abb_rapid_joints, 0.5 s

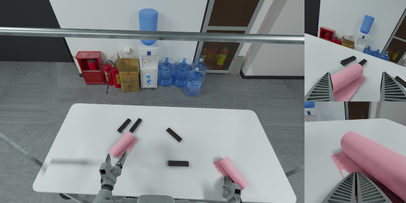R joints -131 -1 42 -129 26 -19 20, 276 -521 17, 83 -18 -53, -21 -98 0, 1. L joints 141 -17 -9 -168 -17 31 -12, 361 246 201, 94 -3 -34, 8 -94 32, 119. Camera -81 17 1239, 66 0 -75, 2 -100 1
T_ROB_R: MoveAbsJ [-130.6,-1.3,42.0,-128.7,25.9,-18.8,20.5], vmax, fine, tool0;
T_ROB_R: g_MoveTo 1.0;
T_ROB_L: MoveAbsJ [141.3,-17.2,-8.7,-168.4,-16.9,30.9,-12.2], vmax, fine, tool0;
T_ROB_L: g_MoveTo 118.7;

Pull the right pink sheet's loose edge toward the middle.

T_ROB_R: MoveAbsJ [-131.7,1.8,34.3,-135.8,21.7,-21.3,14.3], vmax, fine, tool0;
T_ROB_R: g_MoveTo 2.7;
